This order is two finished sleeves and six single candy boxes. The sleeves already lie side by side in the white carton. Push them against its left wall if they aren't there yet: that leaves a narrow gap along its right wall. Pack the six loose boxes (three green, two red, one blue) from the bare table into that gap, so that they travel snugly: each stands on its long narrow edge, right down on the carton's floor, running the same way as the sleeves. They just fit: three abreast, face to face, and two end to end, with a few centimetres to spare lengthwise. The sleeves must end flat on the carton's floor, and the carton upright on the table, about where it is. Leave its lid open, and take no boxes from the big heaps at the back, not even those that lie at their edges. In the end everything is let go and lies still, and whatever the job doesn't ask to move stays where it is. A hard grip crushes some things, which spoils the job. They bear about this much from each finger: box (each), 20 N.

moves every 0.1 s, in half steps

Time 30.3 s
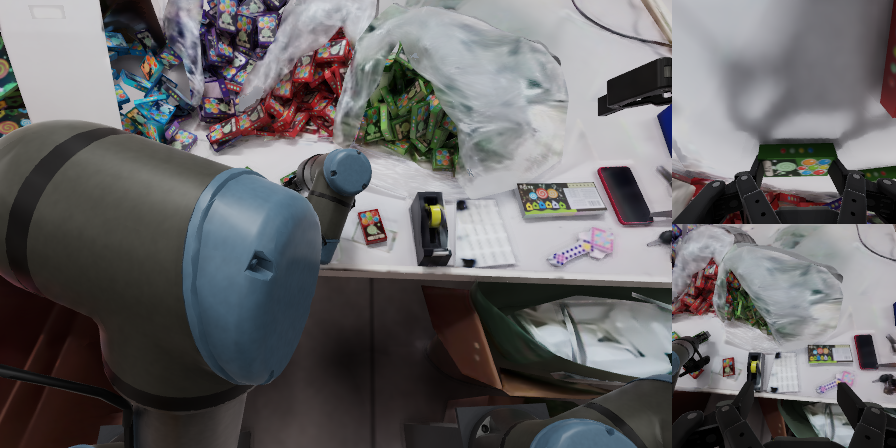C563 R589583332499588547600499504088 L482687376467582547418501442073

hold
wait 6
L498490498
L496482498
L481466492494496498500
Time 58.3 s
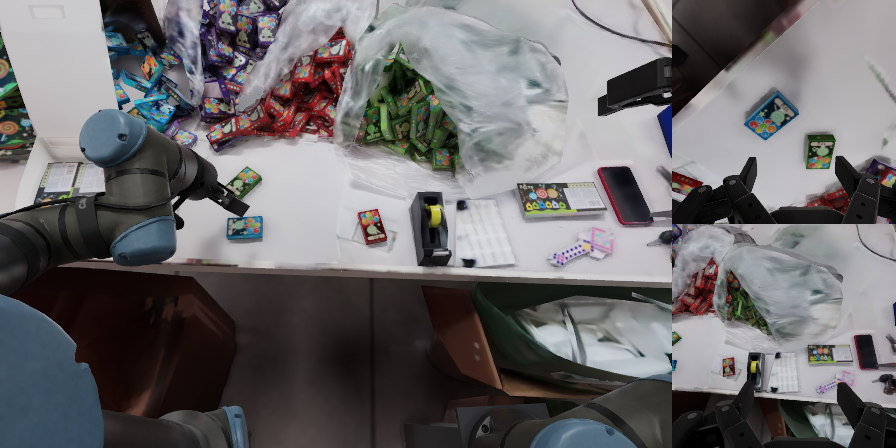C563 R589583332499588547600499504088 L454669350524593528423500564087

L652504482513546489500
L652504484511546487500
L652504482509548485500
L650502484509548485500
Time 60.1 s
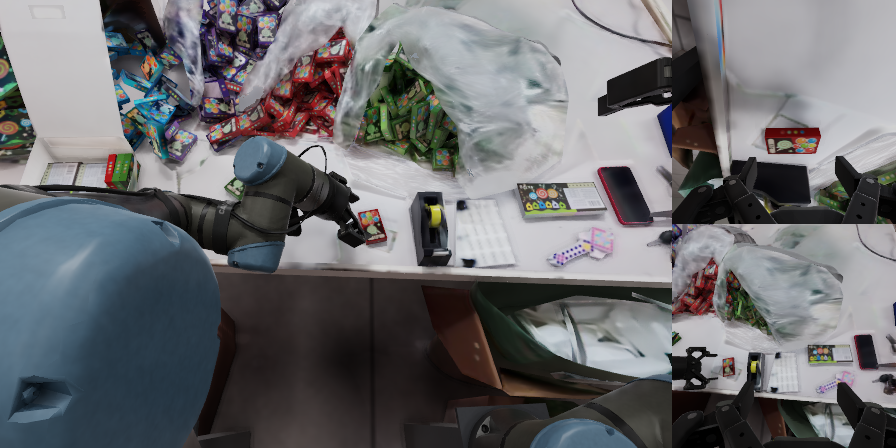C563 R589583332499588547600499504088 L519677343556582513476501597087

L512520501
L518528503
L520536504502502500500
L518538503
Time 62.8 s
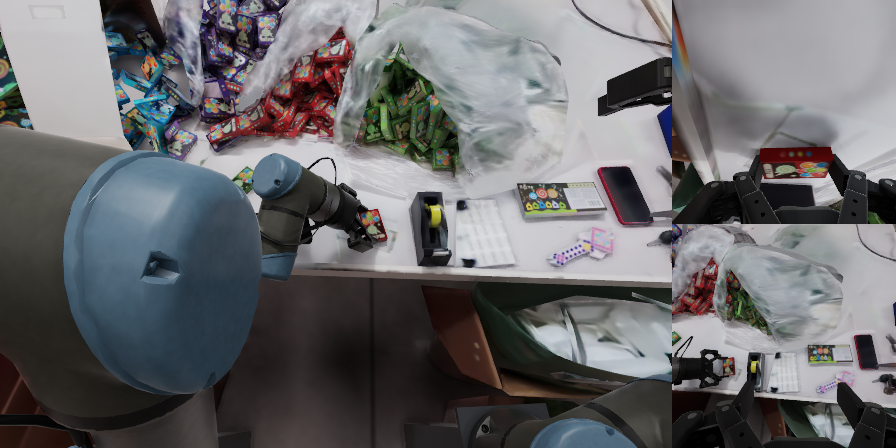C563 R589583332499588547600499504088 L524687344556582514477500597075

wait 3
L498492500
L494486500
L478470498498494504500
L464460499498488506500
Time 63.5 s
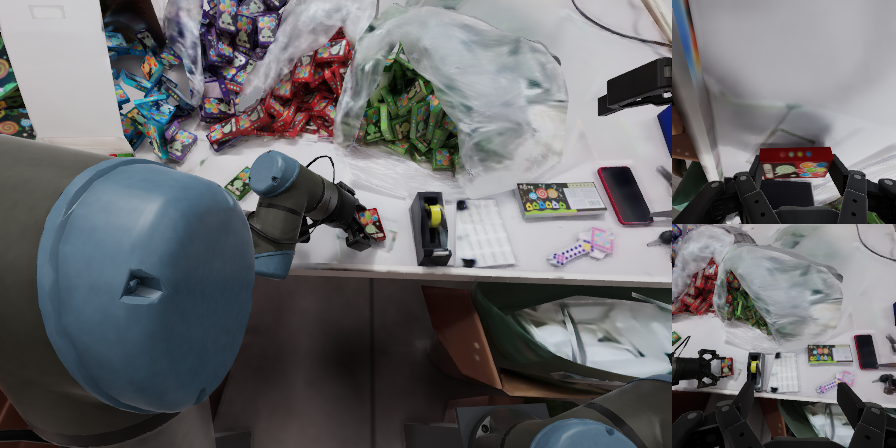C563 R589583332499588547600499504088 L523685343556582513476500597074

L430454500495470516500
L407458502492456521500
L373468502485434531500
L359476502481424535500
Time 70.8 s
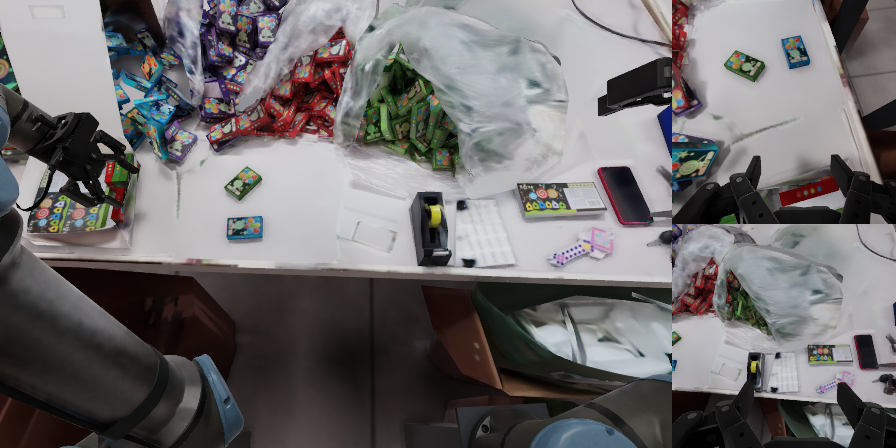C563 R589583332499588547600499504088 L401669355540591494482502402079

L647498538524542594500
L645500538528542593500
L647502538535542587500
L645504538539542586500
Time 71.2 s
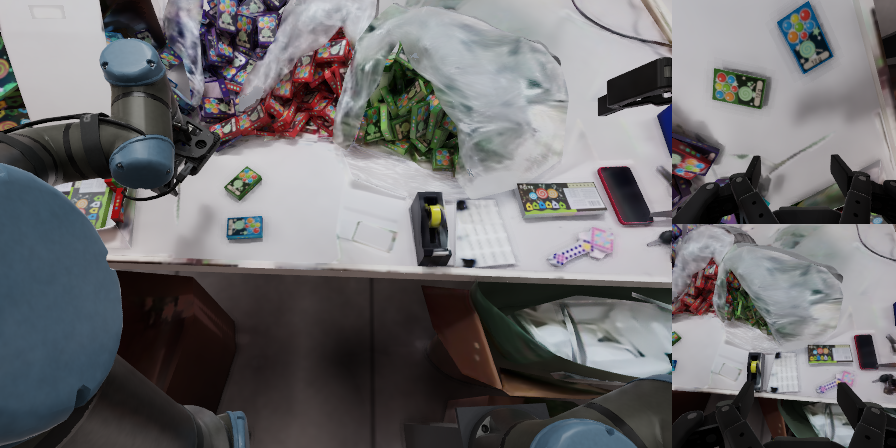C563 R589583332499588547600499504088 L428669363484598509455501410079

L638512535538536571500
L626522530535530559500
L599530522523518536500
L577536516516512523500
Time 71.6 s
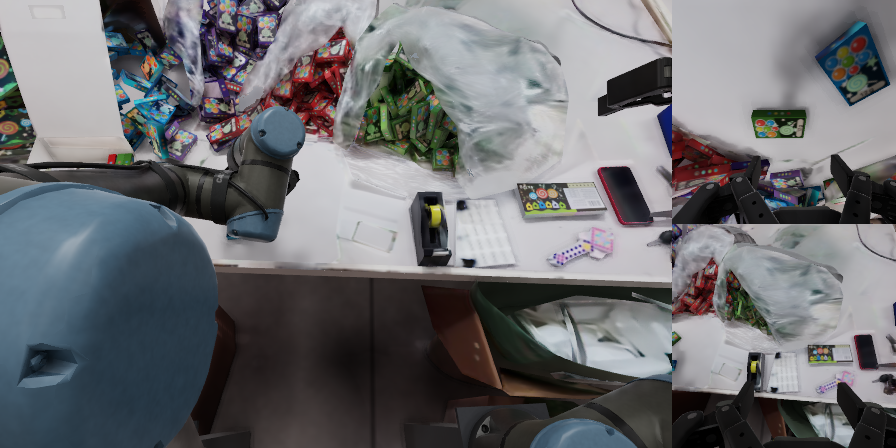C563 R589583332499588547600499504088 L449673368456584533440500420079

L545530510505504508500
L530522506
L510508503
L506504500
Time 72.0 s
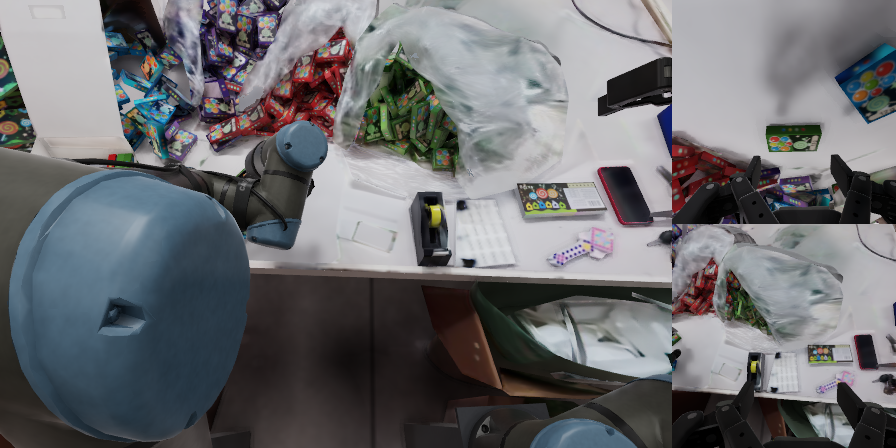C563 R589583332499588547600499504088 L454676369454582535439500421079

hold
hold
L498506502500500500508
L494510503500500500508
L489520507500500500508
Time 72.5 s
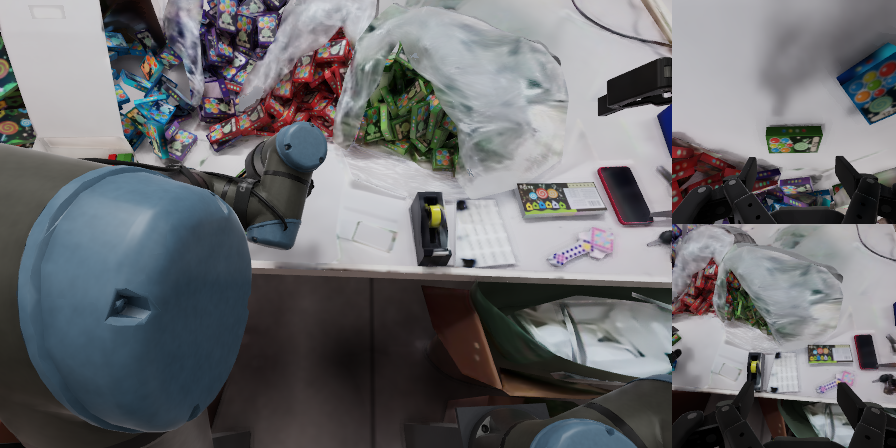C563 R589583332499588547600499504088 L453677370454582535439500421087

L485528511
L483538511
L483540511
L487536509
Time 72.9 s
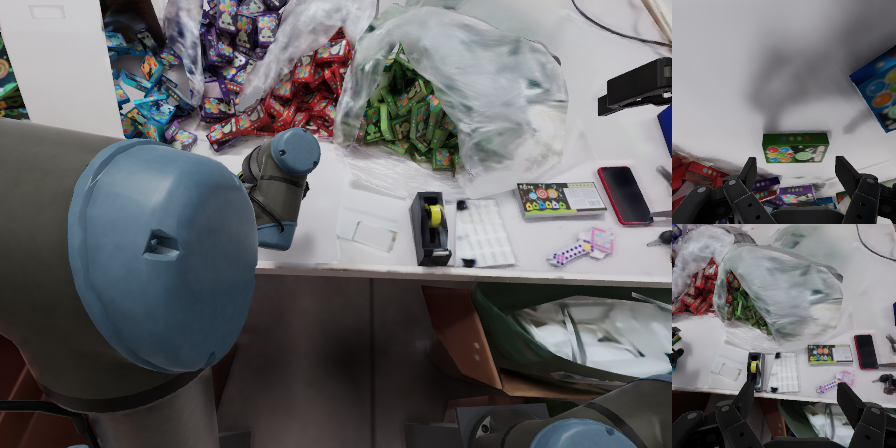C563 R589583332499588547600499504088 L451683372454582535439500421087

L492534505
L496524504
L496516502
L498506502
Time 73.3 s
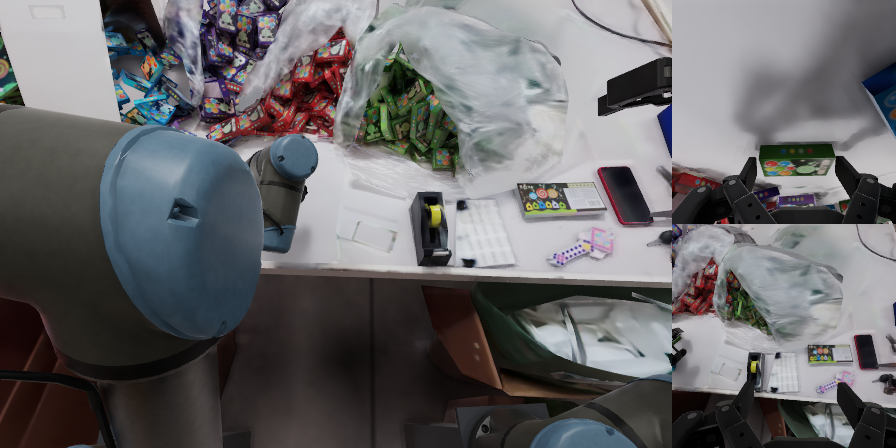C563 R589583332499588547600499504088 L450687372454582535439500421087

hold
hold
hold
L500502498500500500487
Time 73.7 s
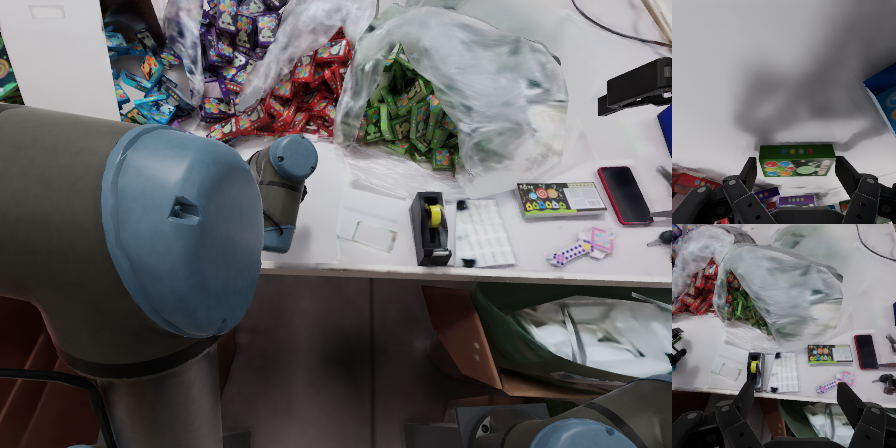C563 R589583332499588547600499504088 L450687372454582535439500421087

L500502498500500500487
L500500500500500500488
hold
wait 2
L500500500502500500505
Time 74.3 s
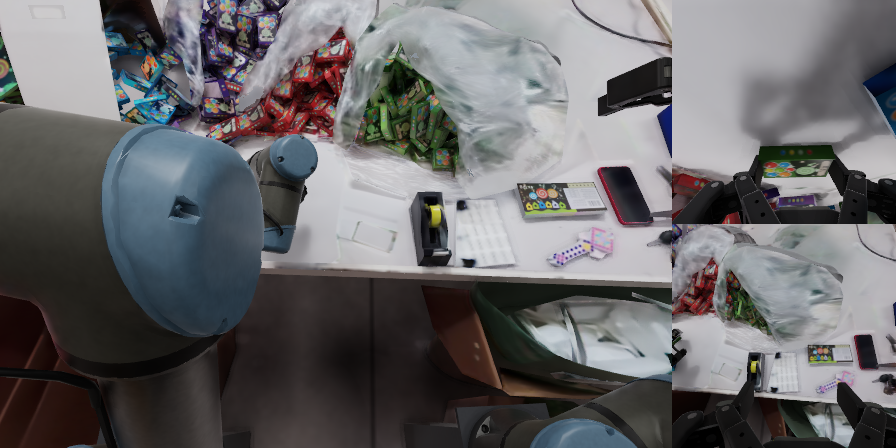C563 R589583332499588547600499504088 L450687372454582535439500421074

L500500500502500500505
L500500500500500500505
hold
hold
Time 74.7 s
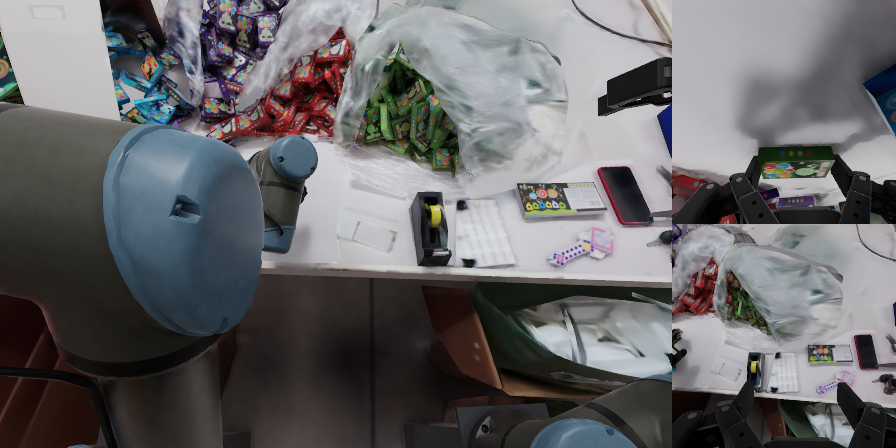C563 R589583332499588547600499504088 L450688372454582535439500421079

hold
hold
hold
hold
L500500498500500500494
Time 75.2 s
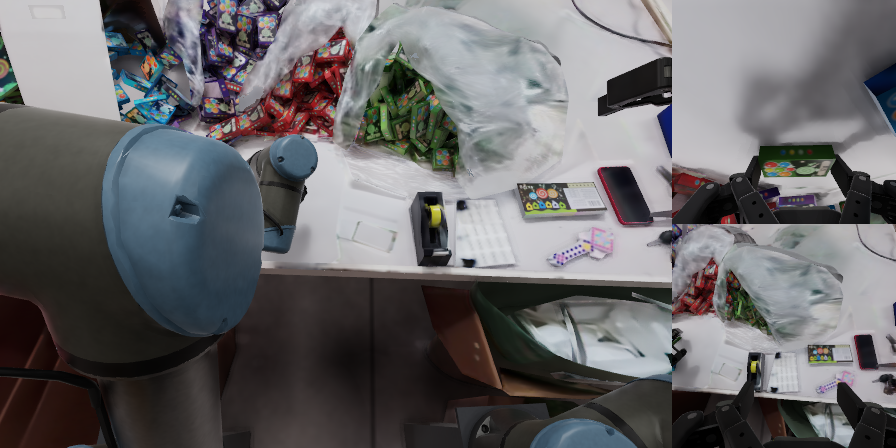C563 R589583332499588547600499504088 L450687372454582535439500421079

L500500498500500500494
L500500500500500500494
hold
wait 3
L500500500500500500505
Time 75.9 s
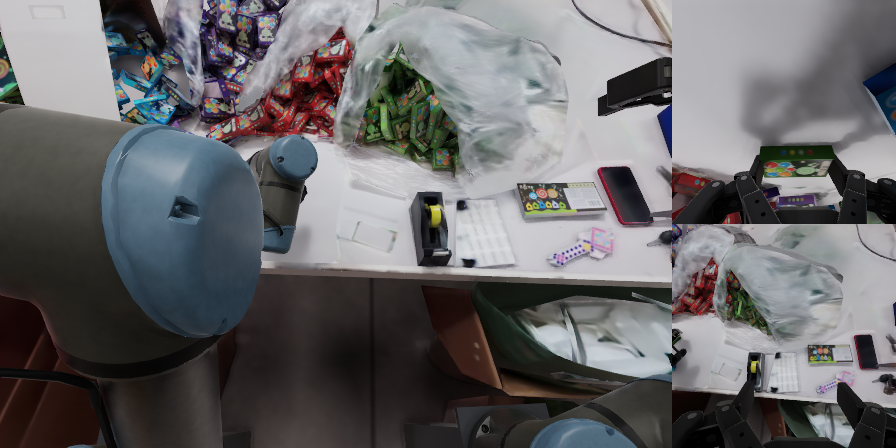C563 R589583332499588547600499504088 L450687372454582535439500421073

L500500500500500500505
L500500500500500500505
hold
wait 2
L500500500500500500494
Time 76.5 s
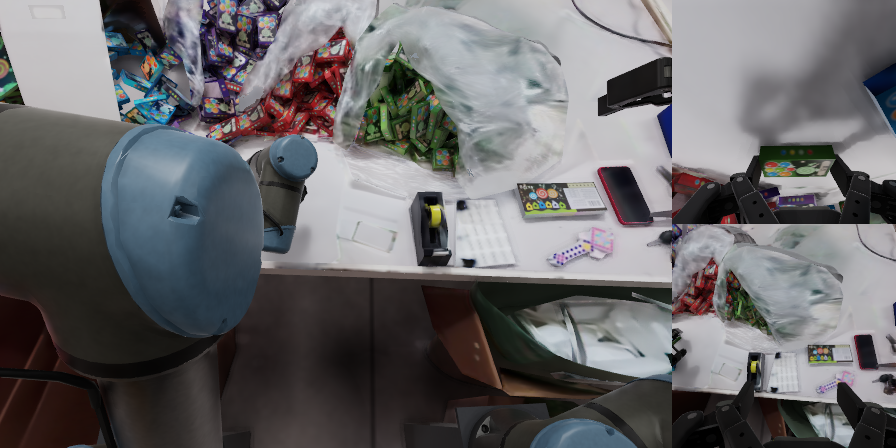C563 R589583332499588547600499504088 L450687372454582535439500421078

L500500500500500500494
L500500500500500500494
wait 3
L498492498
L498484496
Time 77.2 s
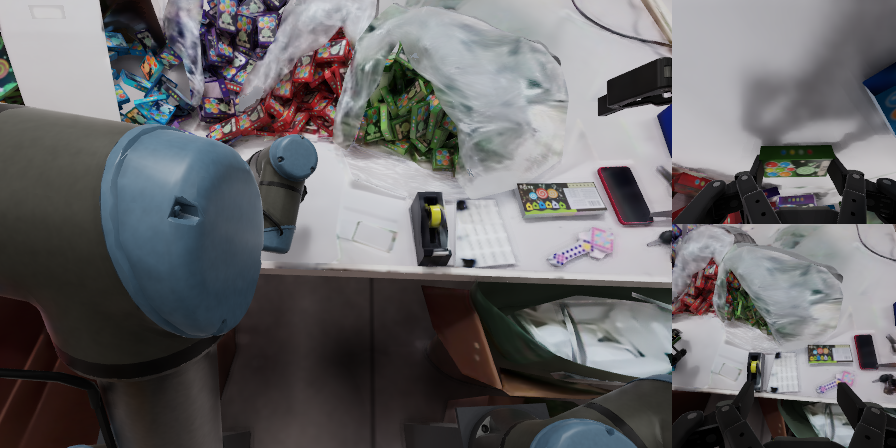C563 R589583332499588547600499504088 L450687372454582535439500421072

L485466491496498496500
L471454488493494489500
L437446481484486475500
L414446475477480464500
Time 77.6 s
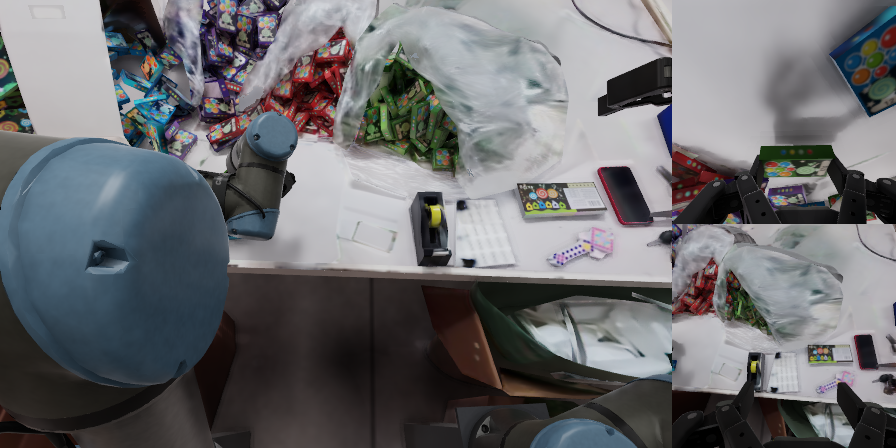C563 R589583332499588547600499504088 L443679369461588527443500417072

L380450468468472447500
L368456467465468439500
L356460466468464429500
L358460466470464429500
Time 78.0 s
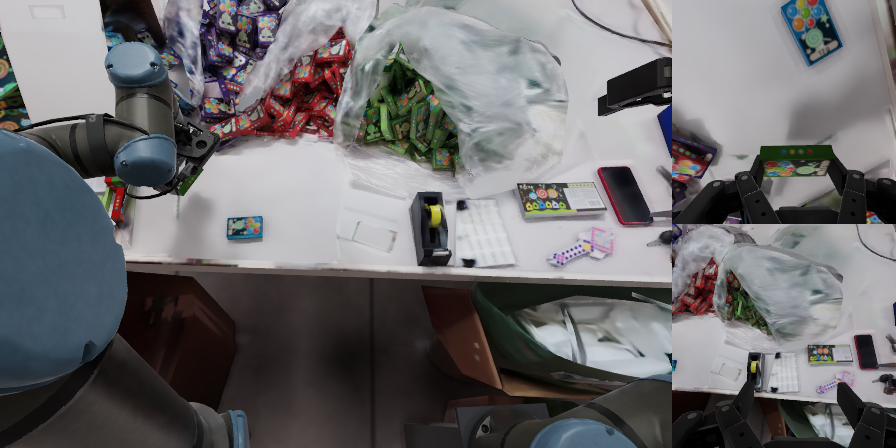C563 R589583332499588547600499504088 L423673364490599505459500409072

L358462466476464428500
L360466468478464428500
L362478467484466428500
L366482469486466431500
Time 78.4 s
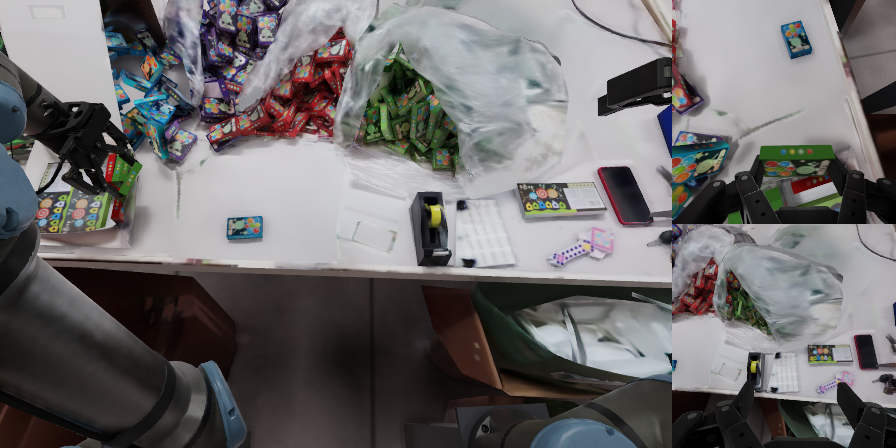C563 R589583332499588547600499504088 L398666358535593493480500402072

L374496470491470435500
L378504472495470439500
L390518475498476448500
L396526477500478454500
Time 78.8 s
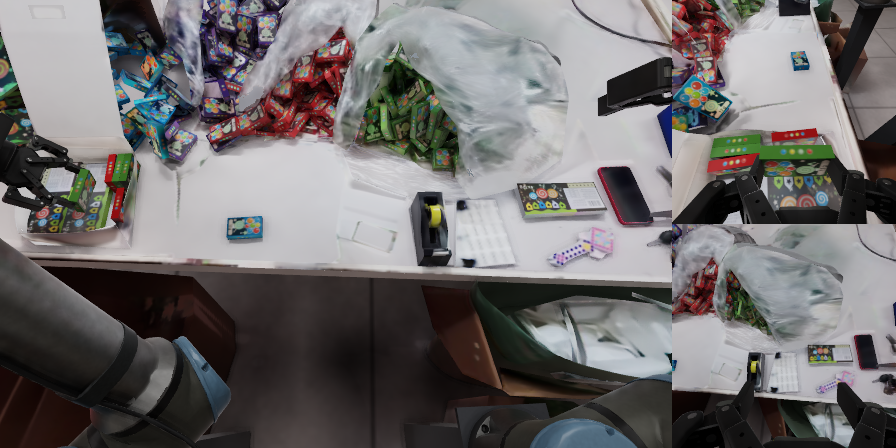C563 R589583332499588547600499504088 L373667352571570500500500400072

L419534481501486466500
L431536484502488474500
L459526491501494486500
L468518493501494490500
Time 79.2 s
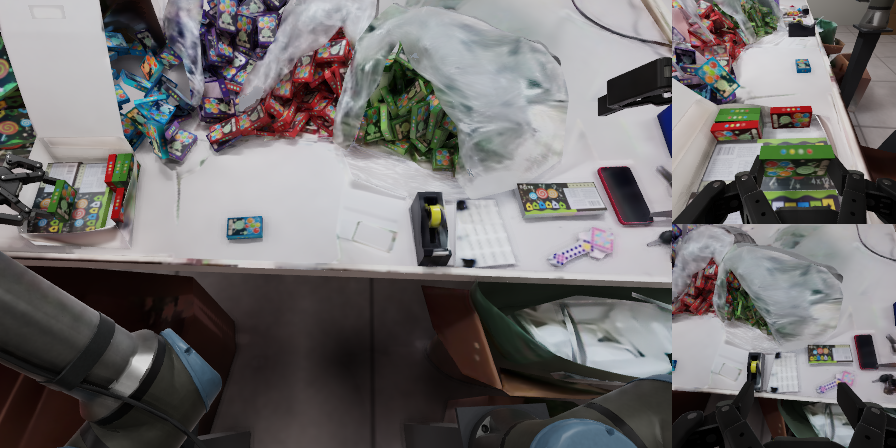C563 R589583332499588547600499504088 L362672350581559506507500400072

L488508497
L492506497
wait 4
L512500501
L524500502
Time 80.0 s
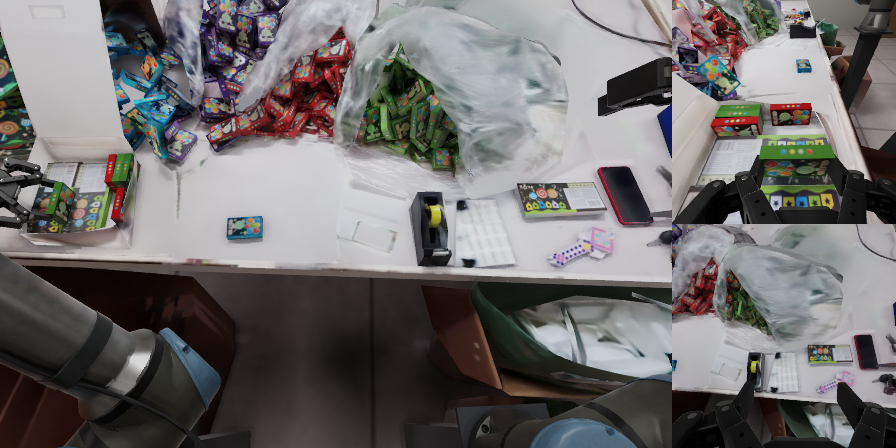C563 R589583332499588547600499504088 L362673349582557507508500400072

L556500505
L576498506
L590500507
L584500509
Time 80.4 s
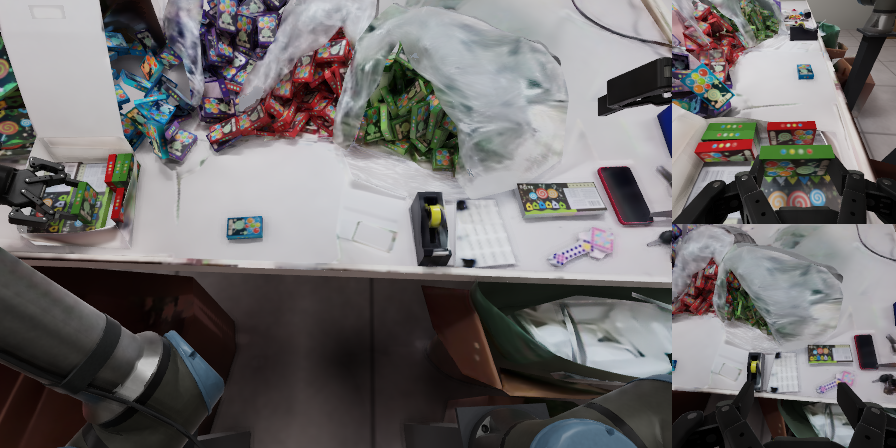C563 R589583332499588547600499504088 L375674350582557507508500400072

L564506507
L548510506
L524520502
L514528501
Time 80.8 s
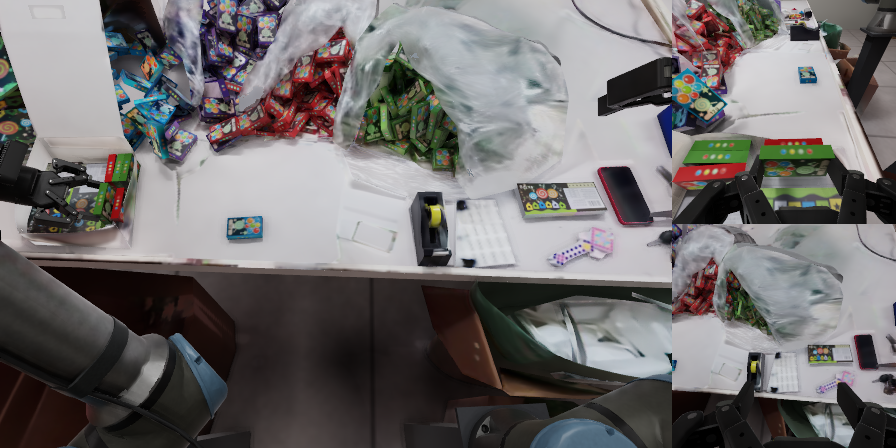C563 R589583332499588547600499504088 L383677351582558507508500400072

L506530500
L510528501
L514518503
L514512503
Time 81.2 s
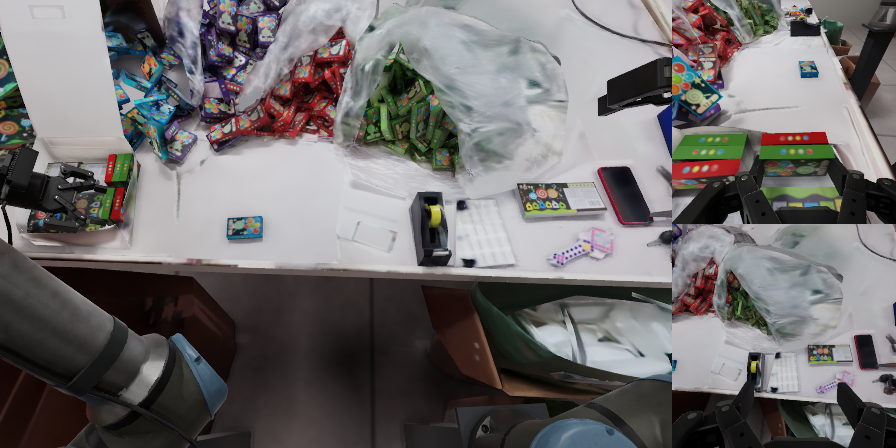C563 R589583332499588547600499504088 L384681351581558507508500400072

L510506503
L506506500
L504502500
L504502500
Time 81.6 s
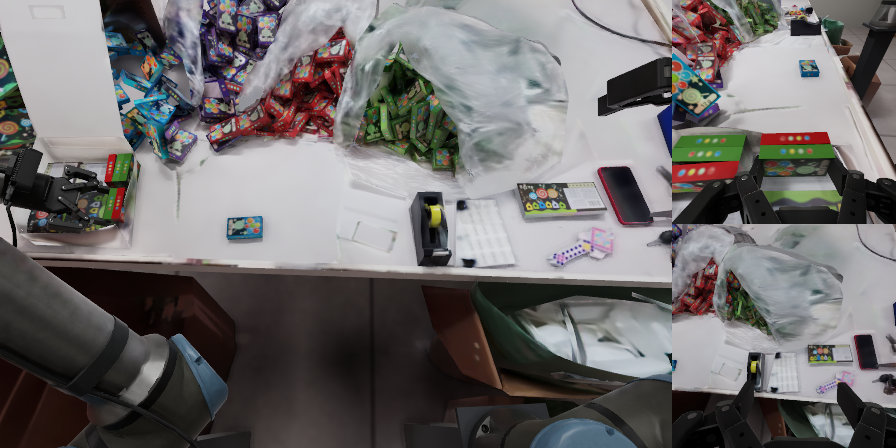C563 R589583332499588547600499504088 L385682351581558507508500400072

hold
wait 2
L502500500498500500506
L502500500498500500506
L500500500498500500506
